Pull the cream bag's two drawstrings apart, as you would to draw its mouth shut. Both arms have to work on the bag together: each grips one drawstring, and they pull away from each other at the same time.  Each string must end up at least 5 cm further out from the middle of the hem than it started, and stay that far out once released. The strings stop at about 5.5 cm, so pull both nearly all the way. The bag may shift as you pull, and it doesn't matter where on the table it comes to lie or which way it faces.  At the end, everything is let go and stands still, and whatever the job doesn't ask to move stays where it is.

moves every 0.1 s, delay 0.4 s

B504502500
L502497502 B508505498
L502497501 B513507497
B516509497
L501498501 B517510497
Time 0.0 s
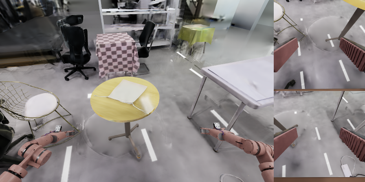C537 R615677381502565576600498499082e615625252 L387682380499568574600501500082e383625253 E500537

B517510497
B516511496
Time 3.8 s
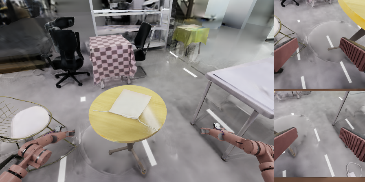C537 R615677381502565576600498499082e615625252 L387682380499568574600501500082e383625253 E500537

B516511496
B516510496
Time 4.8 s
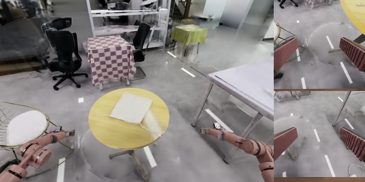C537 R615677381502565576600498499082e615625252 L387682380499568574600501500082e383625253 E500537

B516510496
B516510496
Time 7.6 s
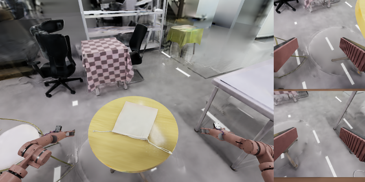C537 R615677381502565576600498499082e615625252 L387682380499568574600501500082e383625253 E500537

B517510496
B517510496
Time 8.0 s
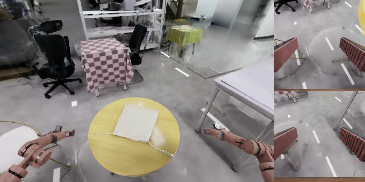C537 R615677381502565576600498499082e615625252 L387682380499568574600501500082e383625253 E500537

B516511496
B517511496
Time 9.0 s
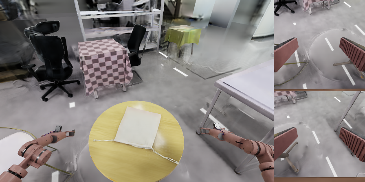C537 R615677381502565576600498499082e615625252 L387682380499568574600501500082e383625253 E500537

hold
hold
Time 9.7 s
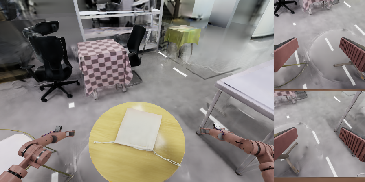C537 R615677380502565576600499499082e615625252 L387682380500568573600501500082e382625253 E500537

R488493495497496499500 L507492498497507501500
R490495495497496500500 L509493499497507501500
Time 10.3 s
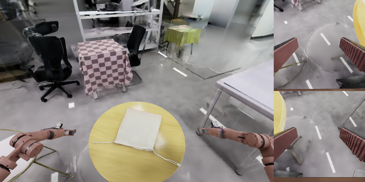C537 R608673376495572569600499509082e617625254 L392677378510574567599500485082e370622258 E500537

R490498494497496499500 L508497497497506500500
R488497493497496499500 L509495498497506501500
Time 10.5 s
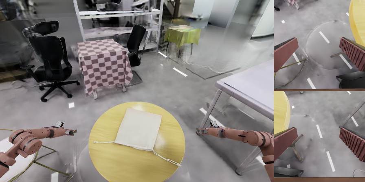C537 R605672375493574567599499512082e618625255 L394676377513576564598500480082e368621261 E500537

R488496494497496499500 L509496498497506502500
R489497494496496499500 L509495499497506501500
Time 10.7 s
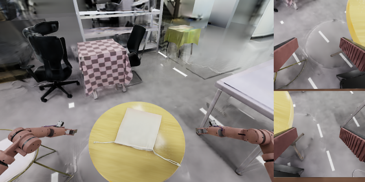C537 R603671374491575565599499515082e619624257 L395675376515577562597500476082e365620263 E500537

R493498497498498500500 L506497499498504500500
R492498497499498500500 L506497499499504501500
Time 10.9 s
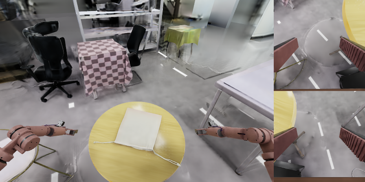C537 R600671372489577563598499518082e619624258 L397674376518579559596500472082e363619265 E500537

R489498494497496499500 L508497497497505502500
R488498493496496499500 L509497498497506502500
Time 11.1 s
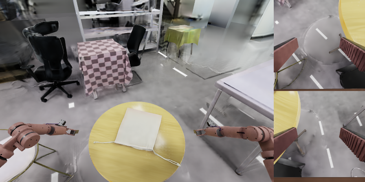C537 R598670370488579560598499521082e619624259 L399673375519580556594500467082e362617268 E500537

R489498494497496499500 L510496498497507501500
R489498494497496499500 L510497497497506501500
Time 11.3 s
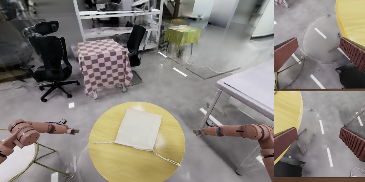C537 R596670370487580559597499523082e619624260 L401672375521581554593500464082e361616270 E500537

R492499496498497499500 L506497499499504501500
R492498497499497499500 L506498499498504501500
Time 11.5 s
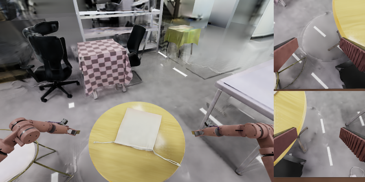C537 R594669368486581557597499525082e619624261 L402672374521583552592500462082e360616271 E500537

R489499494497496499500 L508499497497505502500
R488499494497496499500 L510498498498506502500
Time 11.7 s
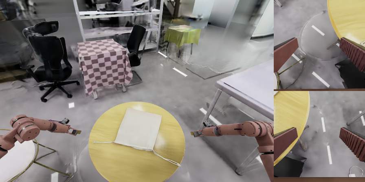C537 R591669367484583554596499529082e619623263 L405671373524584548590500456082e359614275 E500537

R488499494497496499500 L510498498498506501500
R488499493497496499500 L509498498497506502500
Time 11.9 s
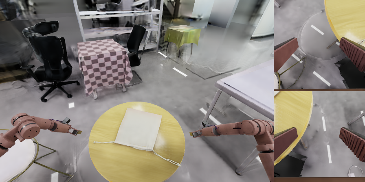C537 R590669366484584553595499530082e619623264 L406670373525584547589500453082e359613276 E500537

R493499496498497499500 L506498499498504501500
R493500496498497499500 L507498499499504501500
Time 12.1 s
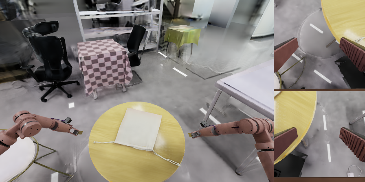C537 R587668364483585550594499534082e618623266 L409670372526586544586500449082e359612279 E500537

R489499495497496499500 L508500497498506502500
R488499494497496498500 L510499497497506502500
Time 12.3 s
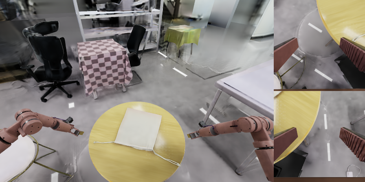C537 R584668363482586547593499537082e618622267 L411670371527587541584500445082e359611281 E500537

R488499494497496498500 L510499497497506502500
R487500494497496499500 L510499498498506502500
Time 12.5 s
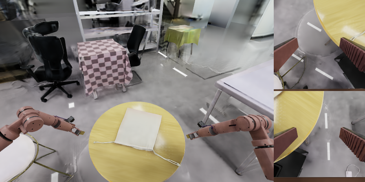C537 R582668362482587545592499539082e617622269 L412669371527588539582500442082e359610284 E500537

R492500496 L506499499499504502500
R492500496498497499500 L506499499498504502500
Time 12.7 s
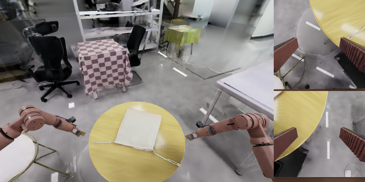C537 R580668361482589542591499542082e617622271 L414670370528589536579500439082e359609286 E500537

R490501494497496498500 L509500497497506502500
R488500494497496498500 L510499498498506502500
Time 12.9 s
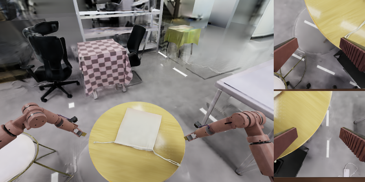C537 R578668359481590540590499544082e616621272 L416669370528590532576500435082e360608289 E500537

R488500493497496498500 L510499498498506502500
R488499494498496499500 L510499497498506502500
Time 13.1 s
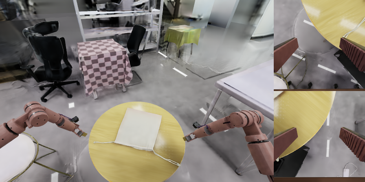C537 R576668358481591538589499546082e615621273 L418669369527591530574500433082e361607291 E500537

R492500496498497499500 L506500498499504502500
R492501496498497499500 L507500499499504502500
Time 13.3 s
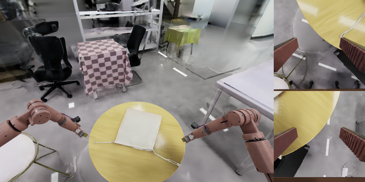C537 R574668357482592535587499549082e614620275 L420669368527592527571500429082e362606293 E500537

R489501494498496498500 L509501497498506502500
R488500493497496498500 L510500497498506502500
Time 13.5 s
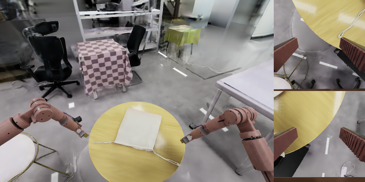C537 R571668355482593533586499551082e612620277 L421669368526593524567500426082e363605296 E500537

R488500494497496498500 L510500498498506503500
R488501494498496498500 L511500498498506503500
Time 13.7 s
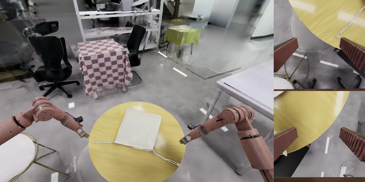C537 R570669355482593531585499553082e612620278 L422669367526594523566501425082e363604297 E500537

R492501496498497499500 L507500499499504501500
R492501496498497499500 L507500498499504501500
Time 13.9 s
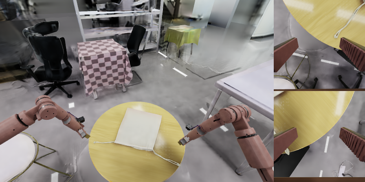C537 R567669353482594528583499556082e610619279 L424670367525595520561500421082e365603299 E500537

R489501494498496498500 L509501497498505503500
R488501493497496498500 L510501498498506503500
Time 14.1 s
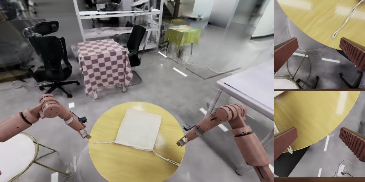C537 R564669352483595526581499558082e608618281 L426670366524596517558500418082e367602302 E500537

R488501494497496498500 L510501497499506503500
R488501494498496498500 L510501497499506503500
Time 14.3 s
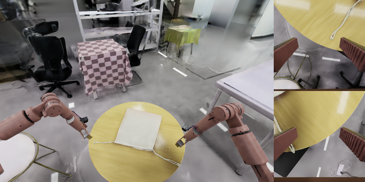C537 R562669351483596524580499560082e607618282 L428670365523596516555500417082e369601303 E500537

R492501496499497499500 L507501498499504502500
R492502496498497499500 L507501499499504502500
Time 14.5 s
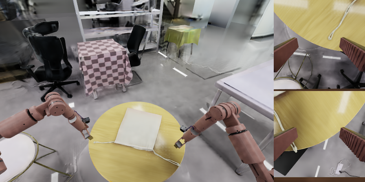C537 R560670349484596521578499562082e605617283 L430670365522597513552500414082e371600305 E500537

R489502494497497498500 L508502498498506502500
R488502493498496497500 L510502497499506503500
